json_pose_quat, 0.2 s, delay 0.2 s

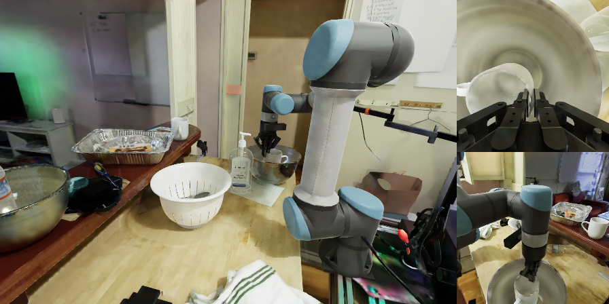R 292 -383 137, 0 0 -100, 89 45 0, 7. Camera 247 613 529, 20 -91 -37, -97 -23 4
{"arm": {"position": [0.292, -0.383, 0.137], "rotation": [0.001, -0.523, -0.853, -0.002], "gripper": 0.007}}

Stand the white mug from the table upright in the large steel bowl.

{"arm": {"position": [0.294, -0.383, 0.124], "rotation": [0.001, -0.522, -0.853, -0.002], "gripper": 0.000}}
